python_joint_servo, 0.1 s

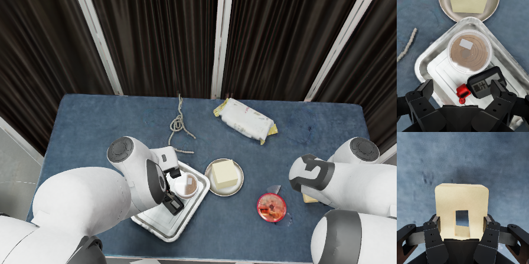R joints 10 9 -25 -150 11 158 14, 413 -375 67, 0 0 -100, -99 -11 0, 54. L joints 9 3 -27 -155 -41 163 46, 411 114 90, 9 -25 -96, -94 -34 0, 85. Camera 68 -2 1124, 45 2 -89, 5 -100 0
right.servo_j([0.172, 0.160, -0.432, -2.623, 0.194, 2.762, 0.240])
right.gripper.move(0.054)
left.servo_j([0.151, 0.058, -0.471, -2.699, -0.724, 2.853, 0.809])
left.gripper.move(0.085)

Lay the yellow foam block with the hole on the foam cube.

right.servo_j([0.286, 0.077, -0.429, -2.646, 0.080, 2.715, 0.478])
right.gripper.move(0.014)
left.servo_j([0.202, -0.001, -0.387, -2.755, -0.481, 2.817, 0.636])
